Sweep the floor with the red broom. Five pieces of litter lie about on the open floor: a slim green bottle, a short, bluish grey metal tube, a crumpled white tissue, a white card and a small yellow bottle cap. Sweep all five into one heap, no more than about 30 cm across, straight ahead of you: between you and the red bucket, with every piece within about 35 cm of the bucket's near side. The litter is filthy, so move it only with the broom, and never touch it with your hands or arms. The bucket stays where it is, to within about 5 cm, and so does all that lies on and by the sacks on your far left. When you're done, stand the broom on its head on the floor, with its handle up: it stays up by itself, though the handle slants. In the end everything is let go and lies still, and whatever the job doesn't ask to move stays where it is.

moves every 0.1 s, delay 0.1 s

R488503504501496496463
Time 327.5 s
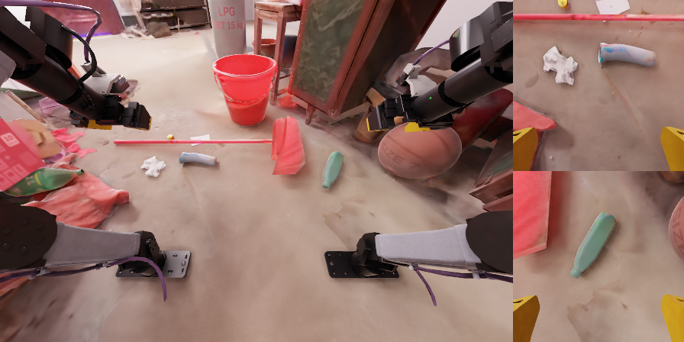C551 R589567335500588548600500500093 L414569336500589545600500500093

R476506507502493491463
R465508511503489487481
R464504513507490485500
R475497512509494486500
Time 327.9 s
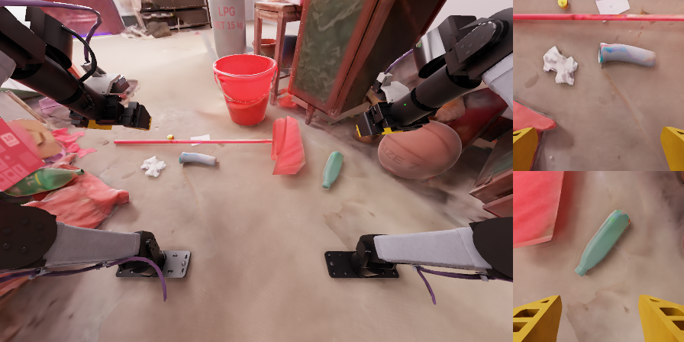C551 R579572336500590545599492514057 L414569336500589545600500500093

R476496513510495486500
R475495515511495485500
R476497514510496487500
R475500515509495487500
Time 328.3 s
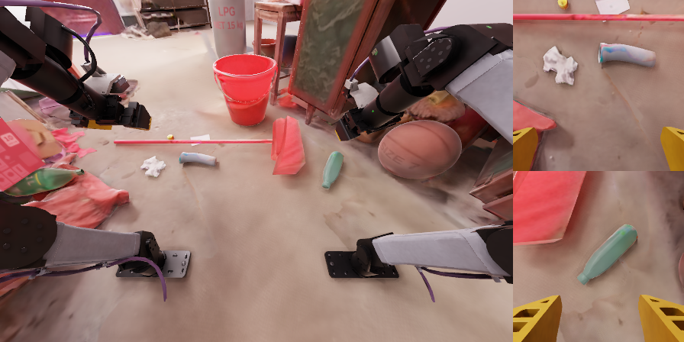C551 R567574339506587550594478527057 L414569336500589545600500500093

R473503518508495486500
R474504518507495487500
R472505519507495486500
R471504518508494485500
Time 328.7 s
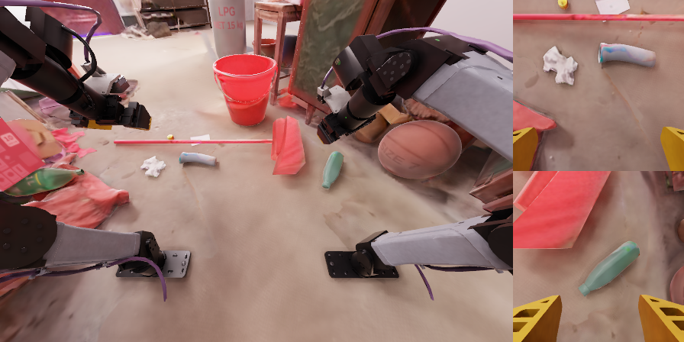C551 R557577342511583554586465536057 L414569336500589545600500500093

R473503516508495487500
R471502517508493486500
R471501519509492485500
R472500518508492486500
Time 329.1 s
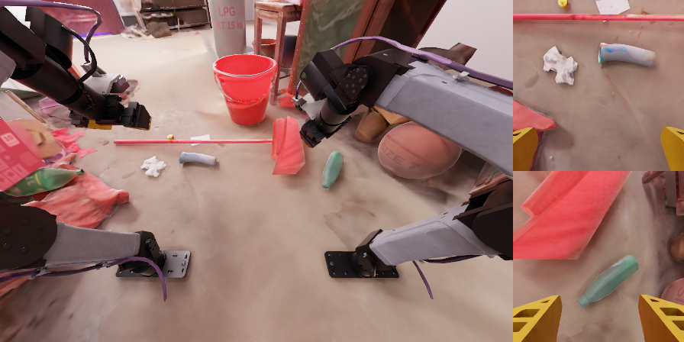C551 R546581345516580558577453543057 L414569336500589545600500500093

R468499519509491486500
R466495520510490486500
R468491519510491487500
R466492519510490487500
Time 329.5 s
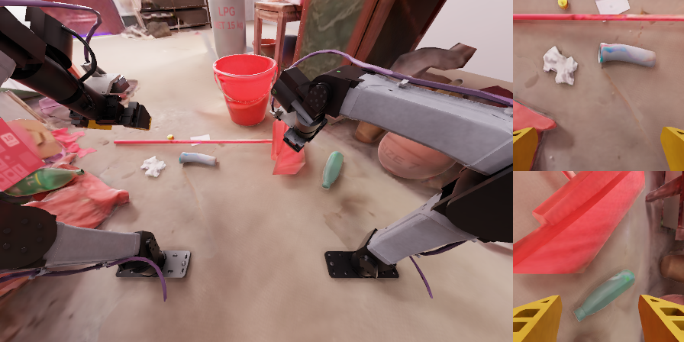C551 R536586349520576562563442551057 L414569336500589545600500500093

R465493520510489486500
R468493518509490487500
R465494518509489486500
R463494519509489485500
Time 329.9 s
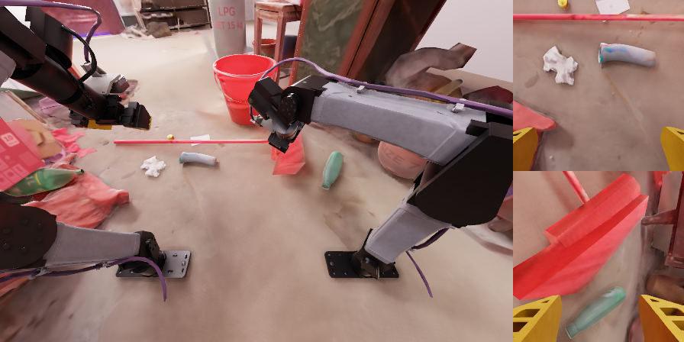C551 R525588352521571568549433555057 L414569336500589545600500500093

R466492518509490487500
R464495518509489486500
R464497518509489485500
R465496517509490486500
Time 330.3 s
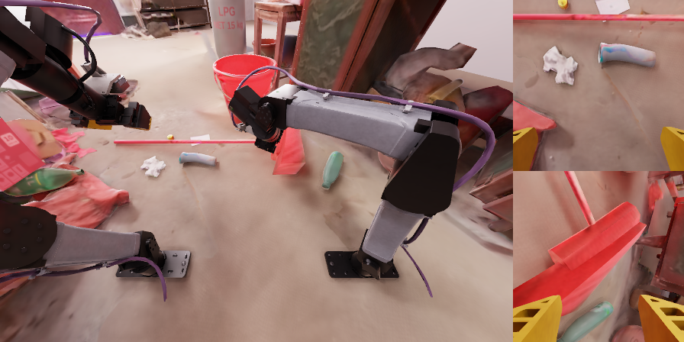C551 R514591356521565573532425558057 L414569336500589545600500500093

R465501520508490487500
R467506522508490487500
R466509525508489487500
R469515526508490488500
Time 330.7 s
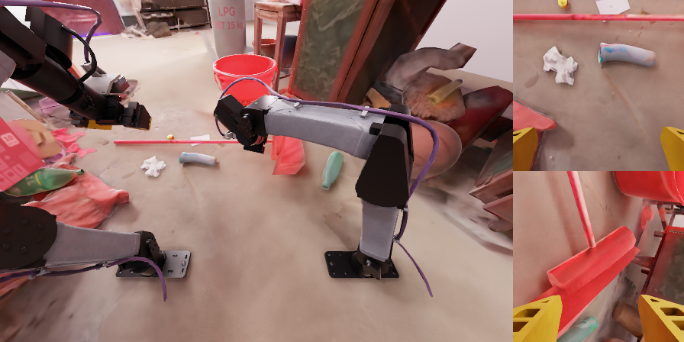C551 R504596361520560577515420559057 L414569336500589545600500500093

R472519527508492490500
R475520529508493492500
R481513523507495495500
R487515524506497497500
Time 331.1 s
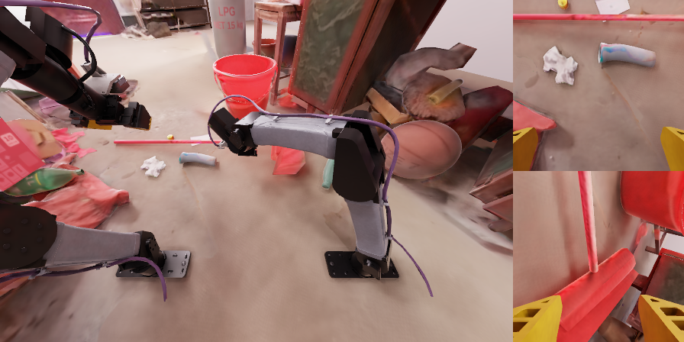C551 R497606367518557580501418558057 L414569336500589545600500500093

R491517525506499498500
R493522525505499498500
R497525525504500497500
R500518520504501498500
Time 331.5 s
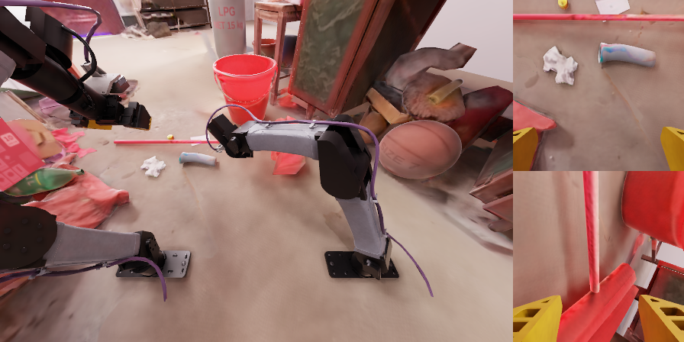C551 R493612372516554582497417556057 L414569336500589545600500500093

R501514516503501499500
R501513513503501499500
R502515512
R503518511
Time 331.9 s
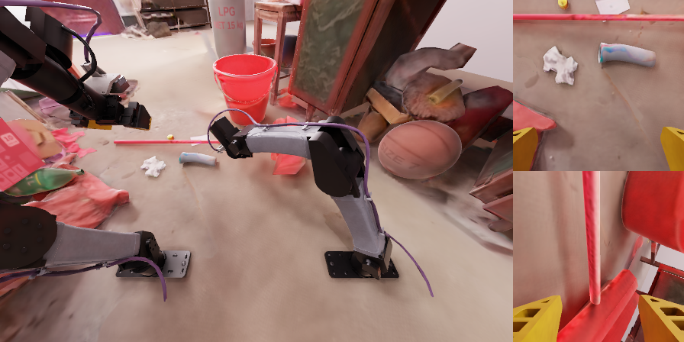C551 R492615376515553584497416554057 L414569336500589545600500500093

R504518510
R504516510
R503514510
R503515510
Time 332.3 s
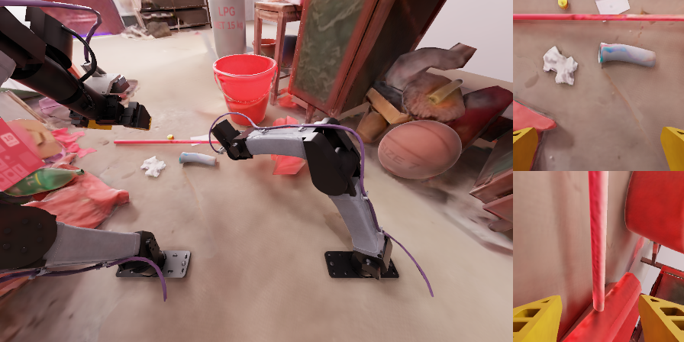C551 R493619378516552584496416554057 L414569336500589545600500500093

R503513508
R502511507
R502508505
R502508505
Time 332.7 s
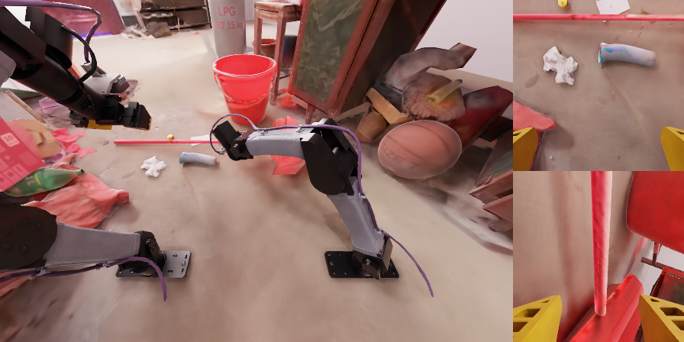C551 R493620379516552584496415553057 L414569336500589545600500500093

R502508504
R502508504
R503507504
R502503503
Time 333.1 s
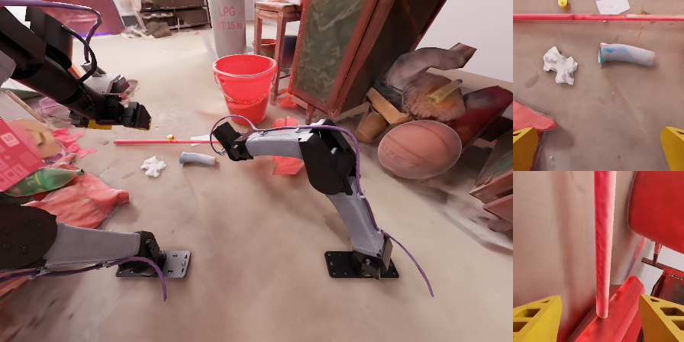C551 R493622379517552584496416553057 L414569336500589545600500500093

R502500502
R500498501
R500498500
hold
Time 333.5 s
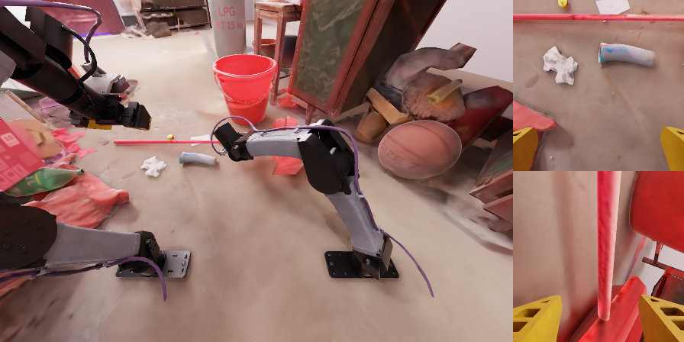C551 R493623380517552584496416553057 L414569336500589545600500500093

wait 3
R503504513500500500490
R506510526500500500490
R509516538500500500495
R508517544
